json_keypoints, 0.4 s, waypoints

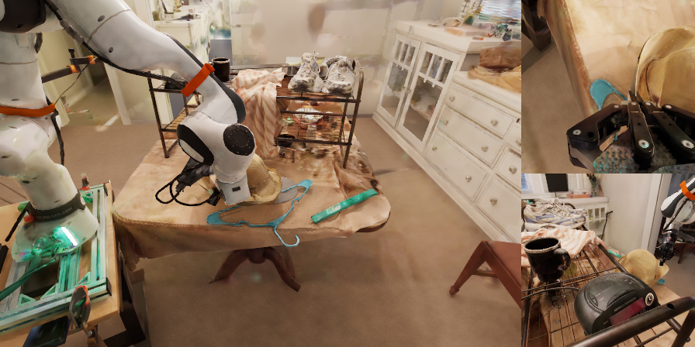R 435 -137 127, -3 56 -83, 70 61 39, 2. Camera 270 -804 675, 35 74 -57, 91 -42 0
{"arm": {"points": [438.2, -204.0, 226.7, 426.8, -143.4, 123.1, 442.4, -129.9, 131.8]}}

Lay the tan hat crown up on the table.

{"arm": {"points": [434.1, -202.2, 234.3, 424.1, -137.7, 133.2, 438.0, -125.8, 141.3]}}
